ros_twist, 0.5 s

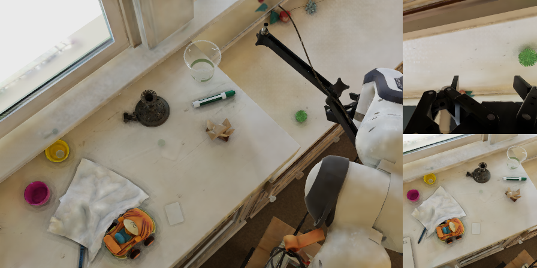R 130 -705 84, 57 -36 -74, 52 86 -3, 88. Camera 194 -9 1228, 19 -31 -93, -85 -53 0

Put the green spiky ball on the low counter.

twist: {linear: {x: -0.001, y: 0.000, z: 0.000}, angular: {x: 0.00, y: 0.00, z: 0.00}}
gripper: {position: 0.088}
